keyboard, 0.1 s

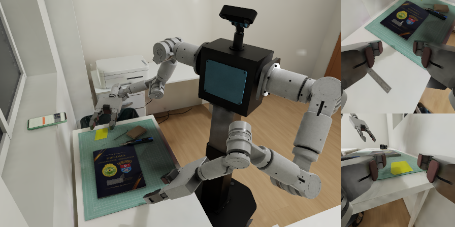R -413 919 1202, -4 7 -100, -100 3 4, 101. L -58 839 679, -56 74 37, 57 2 82, 102. Base. Head 0 46. Camera 957, 0 56 83, 100 0 0

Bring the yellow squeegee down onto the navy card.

R> d1 f1 s2
